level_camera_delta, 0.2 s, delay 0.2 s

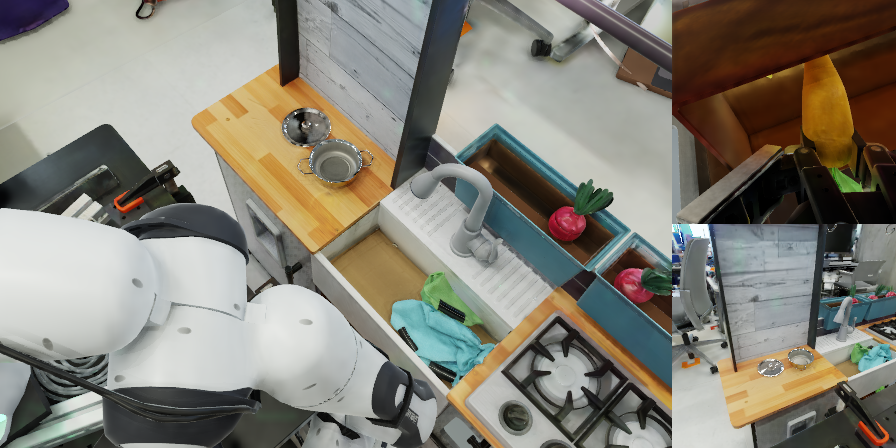R 91 1096 227, 34 80 50, -52 -28 80, 27. Camera 881, 0 88 47, 100 0 0

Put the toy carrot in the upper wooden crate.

R470524533487490497473
